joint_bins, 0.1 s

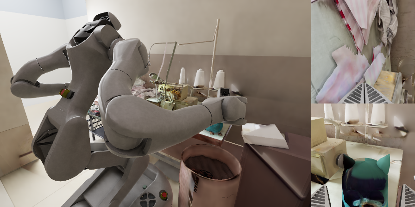R joints -117 -30 60 -131 47 -19 43, 367 -395 129, 81 41 -41, 45 -89 1, 119. L joints 119 21 -16 -157 -113 2 26, 360 207 63, 85 -23 -47, 46 -12 88, 0. Camera -385 -627 443, 72 61 -34, 65 -76 0

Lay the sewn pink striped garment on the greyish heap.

126 130 130 128 129 129 131 255 128 128 128 128 128 128 128 0
